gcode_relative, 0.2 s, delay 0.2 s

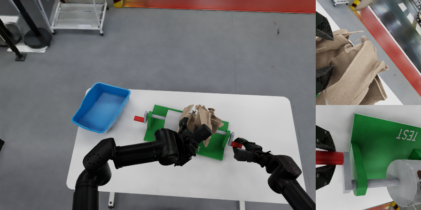R 496 -369 59, 55 32 -77, 83 -20 52, 26. L 556 -135 209, 79 -22 -58, -52 -73 -44, 50. Camera 79 2 1354, 45 2 -89, -1 -100 -2

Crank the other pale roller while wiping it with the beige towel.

T1 G91 G1 X-2.1 Y0.5 Z2.2 A0.2 B0.0 C0.1 S0.0
T2 G91 G1 X-0.1 Y-0.4 Z0.1 A0.0 B0.0 C0.0 S14.8
